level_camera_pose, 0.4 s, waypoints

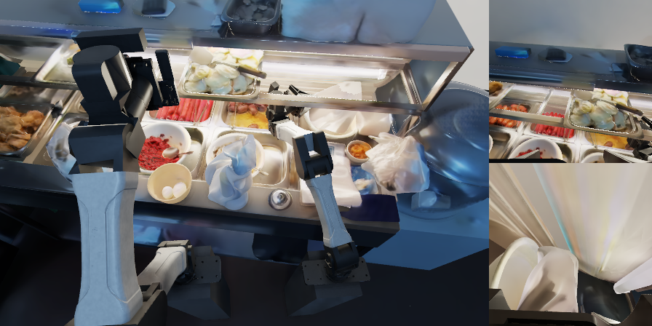R 261 756 788, 79 0 62, 12 -98 -16, 52. L -196 370 441, -4 21 98, 100 -2 4, 74. Camera 842, -2 83 55, 100 2 0
R565689447579500562512402484052 L451592360496521598600498504074

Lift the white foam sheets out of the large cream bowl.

R565691448577499563534416457071
